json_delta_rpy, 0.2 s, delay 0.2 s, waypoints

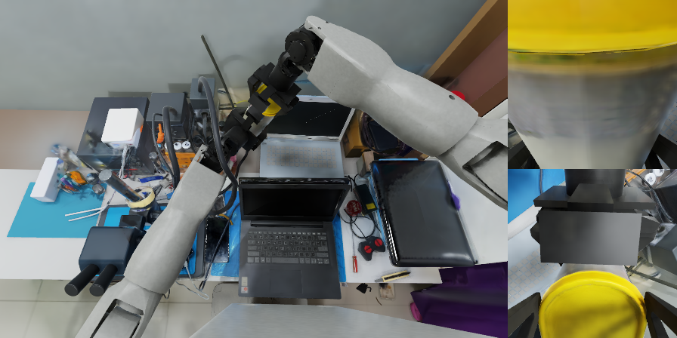R 614 28 380, 4 33 -94, 56 78 30, 82. L 630 55 286, 82 -47 -32, -56 -76 -32, 76. Base. Head 0 64. Camera 160 58 916, 43 -1 -90, 2 -100 2

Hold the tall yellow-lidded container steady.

{"right": {"position": {"x": 0.1, "y": -4.0, "z": 16.0}, "rotation": {"roll": 0.5, "pitch": -0.2, "yaw": 0.2}, "grip": 0.77}, "left": {"position": {"x": 2.1, "y": -4.0, "z": 10.0}, "rotation": {"roll": -0.7, "pitch": -1.1, "yaw": -0.4}, "grip": 0.62}, "base": {"forward": -0.9, "left": -0.1, "turn_left": 0.0}, "head": {"pan": 0.0, "tilt": 0.2}}
